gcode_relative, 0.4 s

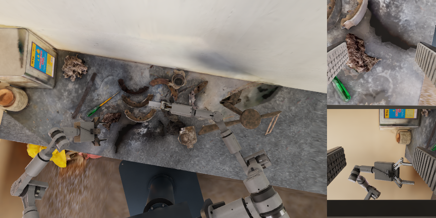R 469 -91 342, 43 90 -3, -2 -3 -100, 78. L 415 189 180, -9 -41 -91, -98 22 0, 78. Camera 318 -123 1488, 10 -2 -99, -26 -97 -1

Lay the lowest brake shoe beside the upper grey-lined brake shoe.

T1 G91 G1 X-48.0 Y35.0 Z-70.2 A-13.9 B6.5 C10.5 S80.6
T2 G91 G1 X0.0 Y0.0 Z0.0 A0.0 B0.0 C0.0 S80.6
